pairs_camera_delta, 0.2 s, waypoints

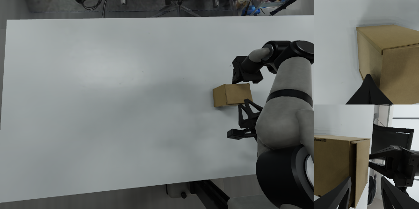R 319 1 526, -28 -86 43, -1 -45 -89, 40. L 310 -89 572, -6 43 90, 7 90 -42, 0. Camera 624, 7 -13 -99

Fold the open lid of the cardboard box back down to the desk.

R: position x=+0 y=-8 z=-1 rotation rx=+0.1 ry=+0.5 rz=-1.3 grip=-1 | L: position x=+0 y=+0 z=+0 rotation rx=+0.1 ry=+0.0 rz=+0.0
